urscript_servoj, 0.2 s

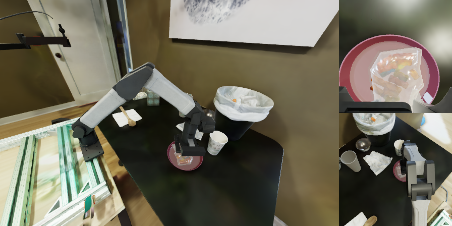R joints -38 139 104 -57 5 89, 364 -253 38, -9 -4 -100, -80 60 4, 57. Camera 34 -481 514, 57 60 -56, 76 -65 6
servoj([-0.6718, 2.4327, 1.8104, -0.9909, 0.0861, 1.5462])
rq_move(60)

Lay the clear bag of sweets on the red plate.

servoj([-0.6628, 2.4417, 1.8016, -0.9452, 0.0873, 1.5378])
rq_move(95)
